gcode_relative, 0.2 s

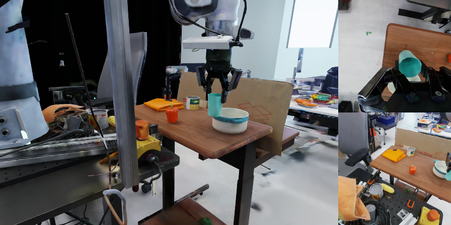R 503 -243 125, 0 1 -100, -23 97 1, 49. Camera 17 -674 268, 56 78 -28, 81 -58 0

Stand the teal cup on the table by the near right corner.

G91 G1 X-16.3 Y-3.9 Z-17.6 A0.0 B0.0 C0.0 S8.6
